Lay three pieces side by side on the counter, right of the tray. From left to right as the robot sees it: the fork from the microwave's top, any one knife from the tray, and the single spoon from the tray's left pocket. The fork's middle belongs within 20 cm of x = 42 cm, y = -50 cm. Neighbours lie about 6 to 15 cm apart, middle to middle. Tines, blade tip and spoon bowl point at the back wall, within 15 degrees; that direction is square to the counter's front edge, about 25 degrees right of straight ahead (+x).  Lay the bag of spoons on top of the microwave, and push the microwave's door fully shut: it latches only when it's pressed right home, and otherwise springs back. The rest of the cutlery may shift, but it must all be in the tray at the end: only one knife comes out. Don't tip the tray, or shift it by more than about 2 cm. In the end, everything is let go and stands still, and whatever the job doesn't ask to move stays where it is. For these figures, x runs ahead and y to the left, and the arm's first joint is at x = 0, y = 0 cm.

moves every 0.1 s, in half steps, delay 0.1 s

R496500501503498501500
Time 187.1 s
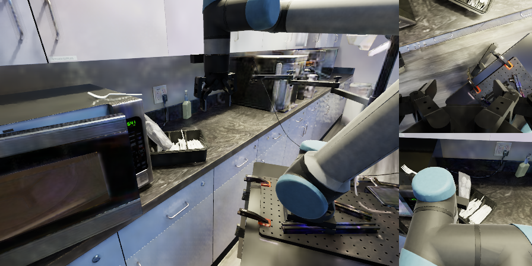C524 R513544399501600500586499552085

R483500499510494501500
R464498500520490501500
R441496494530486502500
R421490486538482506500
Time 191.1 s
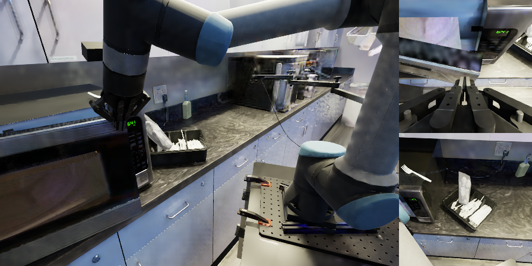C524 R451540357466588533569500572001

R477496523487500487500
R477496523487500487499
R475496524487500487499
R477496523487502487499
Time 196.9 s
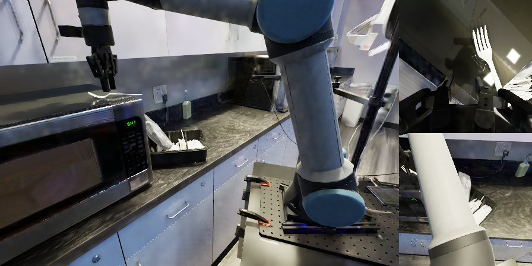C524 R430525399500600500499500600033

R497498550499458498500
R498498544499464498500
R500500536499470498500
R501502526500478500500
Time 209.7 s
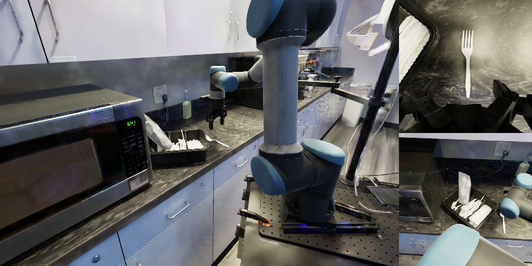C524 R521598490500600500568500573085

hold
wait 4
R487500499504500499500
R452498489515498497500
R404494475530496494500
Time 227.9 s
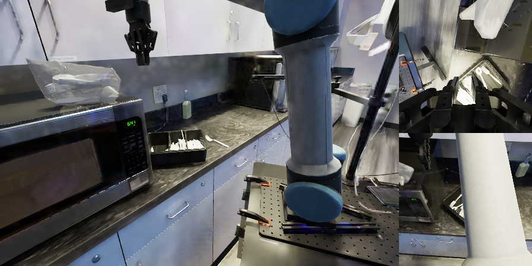C524 R456510420500600491415505552021

R562524521502482499500
R528512510502492499500
R507504503
hold
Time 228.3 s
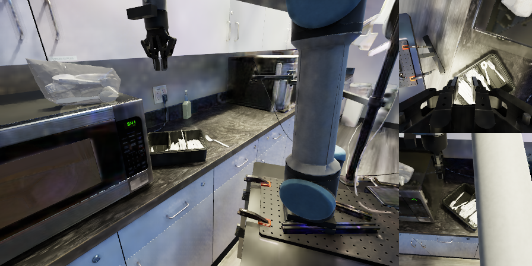C524 R466513423501600492410504543021

hold
hold
R493514507500498500500
R476550528502490499500
R454602557503478498500
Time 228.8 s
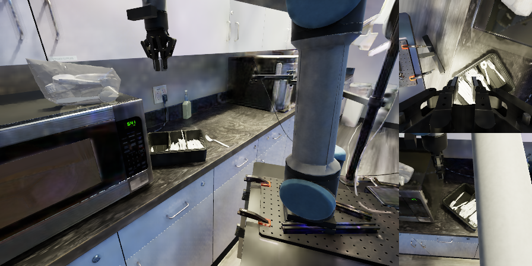C524 R466515424501600493410504543021

R437656583504468495500
R434698595504460495500
R440730598503456493500
R455746590504454492500
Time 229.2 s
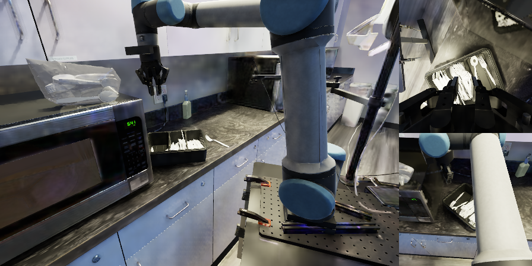C524 R455543438505600496403505523021

R472746577503454491500
R490732560502458492500
R503700544500462493500
R510658529500472493500
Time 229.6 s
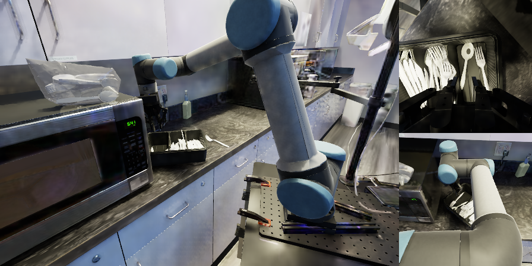C524 R450586452510600501401510495021

R510600515501482494500
R506550506501492497500
R503516501
R503508501
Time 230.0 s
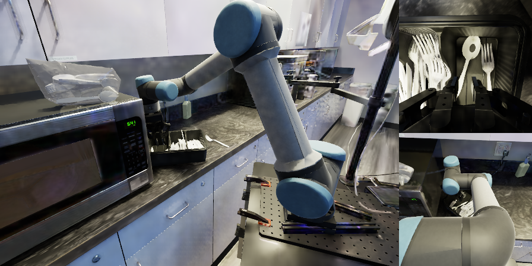C524 R451602455512599503402512484021

R503506501
R502506499
R502506499
R500504500
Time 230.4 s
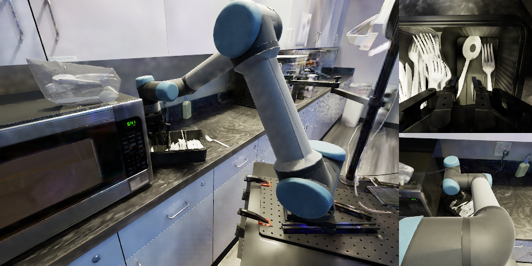C524 R451602455512599503402512484021

hold
hold
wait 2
R502512496499502498500
R506522494500504500500
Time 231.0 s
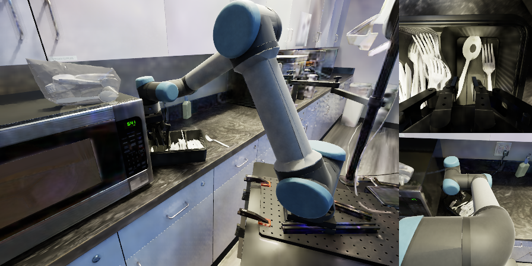C524 R451603455512599502402512484021

R506530494
R505530497
R503530498
R504530499
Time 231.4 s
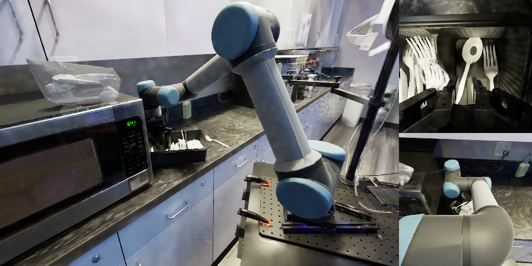C524 R452609454512599502402512486021

R503530501
R503532501
R503528501
R504524499
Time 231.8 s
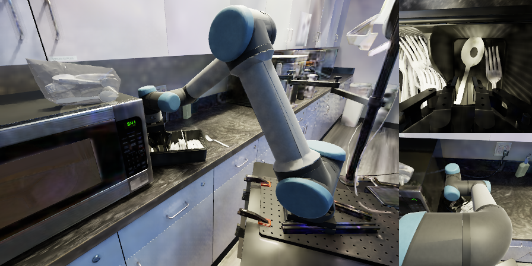C524 R453613454512599502402512486021

R503518501
R503516501
R501508502
R503504501
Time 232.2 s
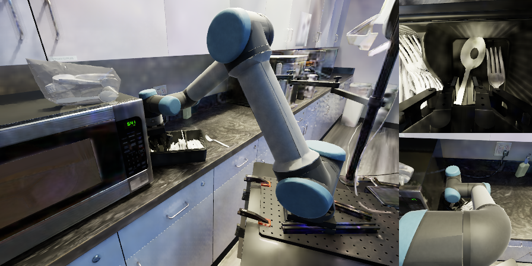C524 R453617454512599502402512486021

R503502501499500498479
R501500502500500500479
R500500500500500500481
R500500500500500500491
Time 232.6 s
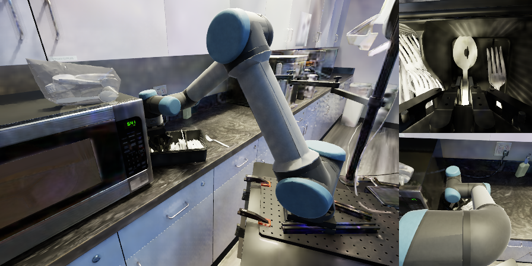C524 R453617454512599502402512486009

R500498500500500500491
R500498500500500500491
hold
hold
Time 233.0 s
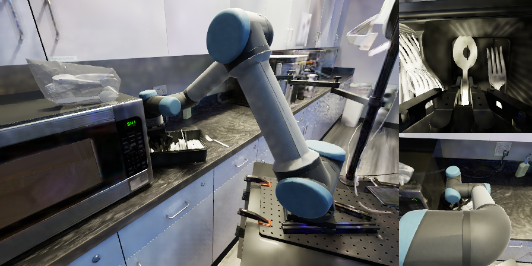C524 R453617454512599502402512486009

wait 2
R498490501
R498480501
R498474501
R501472502
R499470503
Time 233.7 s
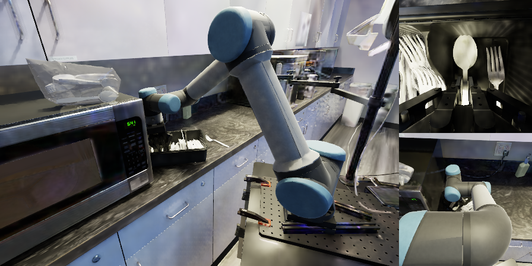C524 R453614454513599502402513486009

R499466506
R497466509
R498466511
R497474509
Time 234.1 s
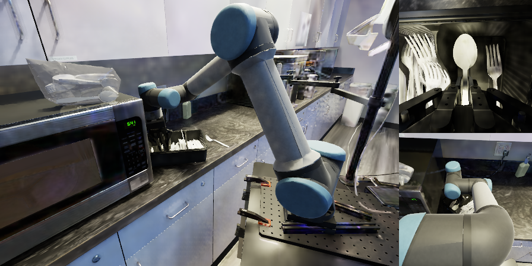C524 R453609455513599502402513486009

R498472508
R498470511
R498474508
R497474509
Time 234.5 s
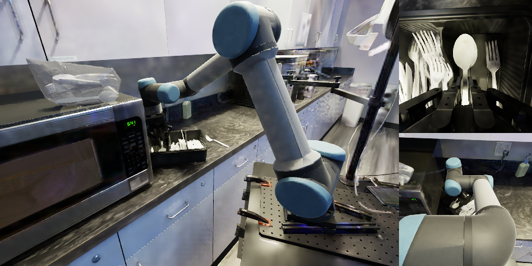C524 R453604456512599502402513486009

R498472508
R499474510
R499486506
R499494503
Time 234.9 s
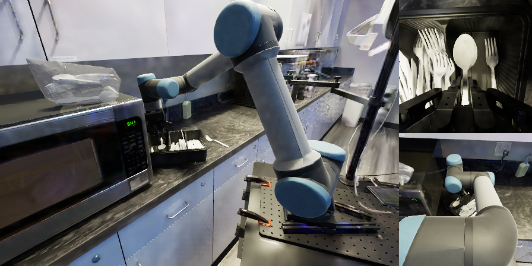C524 R453600458512599502402513486009

R498496501
hold
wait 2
R503496505500504500491
R514490514503514501491
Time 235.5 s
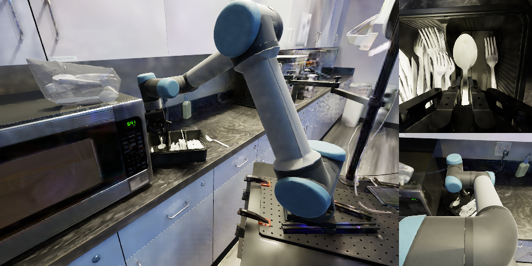C524 R453600458512599502402512486009

R529480529506530501491
R542472542507544503491
R554466553509556503491
R566464559512564504491
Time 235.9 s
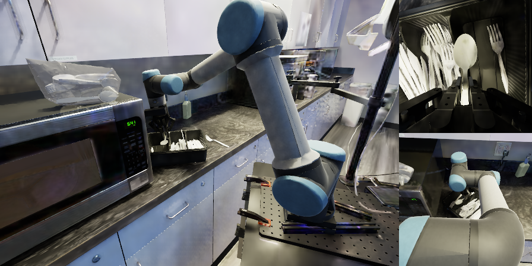C524 R458596463512599503401512506009

R577460561512570504491
R583458563512574504491
R586458560513576506491
R585460556513574506491
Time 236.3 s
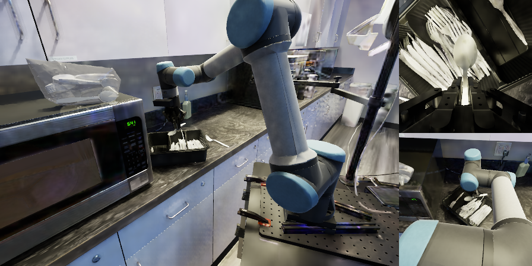C524 R472589475511599505413507549009

R581464549512568504491
R574468542509562503491
R563474533509552503491
R549482523507540503491
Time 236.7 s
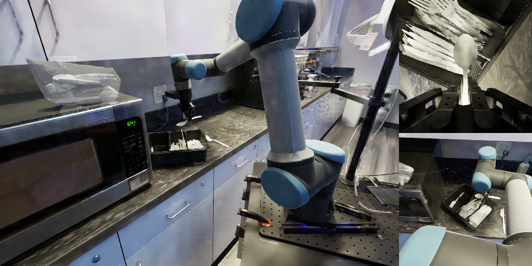C524 R486582484511599508442500581009

R531490513504524502491
R515496504501512502491
R506500501
hold
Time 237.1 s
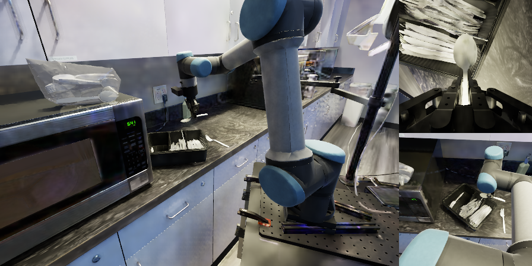C524 R491580486511599509454497589009

hold
hold
R507506507502504499491
R528520527503518501491
R557538556507538503491
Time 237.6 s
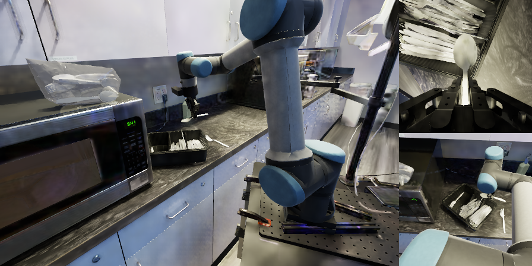C524 R492580487511599509456496590009

R588558581511558505491
R612570596513572506491
R636580599513582506491
R650582595514586507491
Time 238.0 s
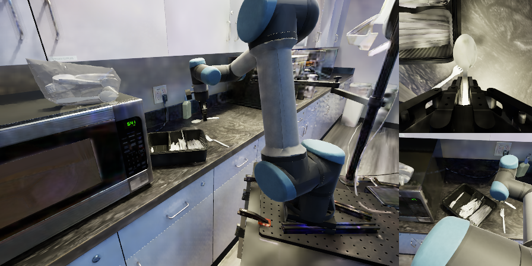C524 R508590502512599512492489599009

R654580582514584507491
R647574568513578506491
R632564549512568504491
R606550533509554503491
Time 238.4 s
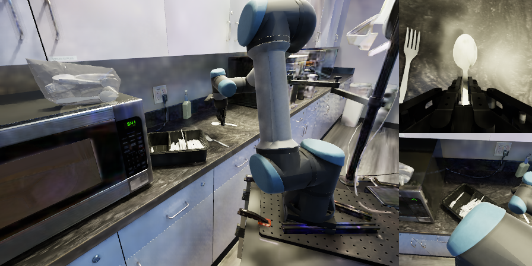C524 R535603517515598515543480588009

R567534518507534503491
R529518507503516501491
R507510500
R502506499
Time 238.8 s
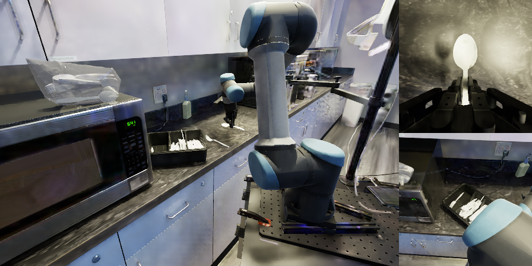C524 R547608520516597516560477577009

R501506497
R499506498
R499506498
R500504500
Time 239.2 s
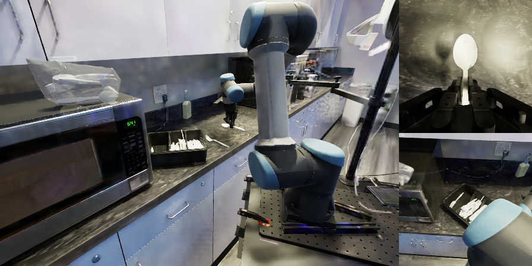C524 R547608520517597516560477576009

hold
hold
R500510500
R500520500
R500526500
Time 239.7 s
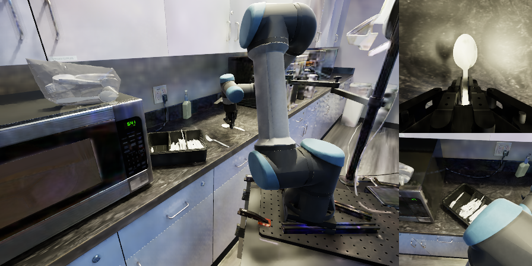C524 R547609520517597516560477576009

R500528500
R500526500
R501526497
R501520497
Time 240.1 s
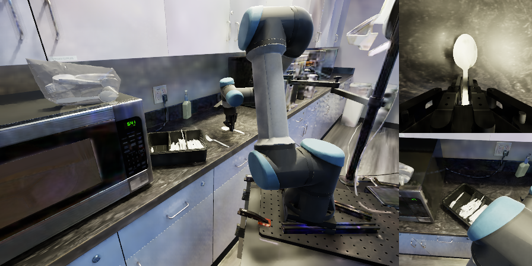C524 R547614520517597516560477576009

R501518497
R500510500
R500504500
R500500500498500501518
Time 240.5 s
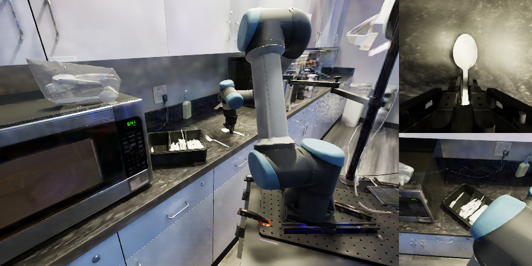C524 R547616520517597516560477576009

R500500500500500500518
R500500500500500500518
R500500500500500500508
hold
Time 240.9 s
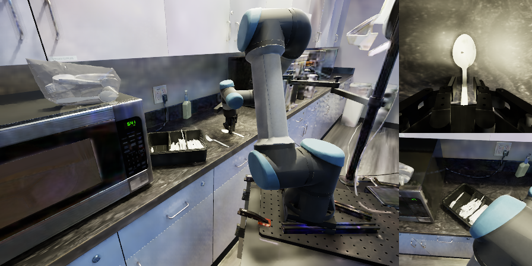C524 R547616520517597516560477577027

hold
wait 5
R500488500
R500476500
R500476500
